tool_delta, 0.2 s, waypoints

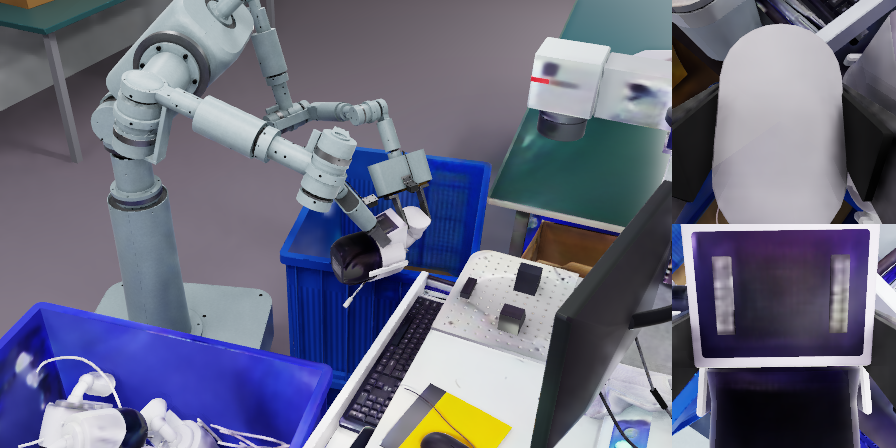R 103 1082 1545, 52 82 23, 41 0 -91, 88. L 209 1079 1590, 31 81 -50, -90 8 -43, 58. Camera 1666, 0 56 83, 100 0 0

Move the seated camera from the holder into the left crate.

R499501499 L500500500500500500472
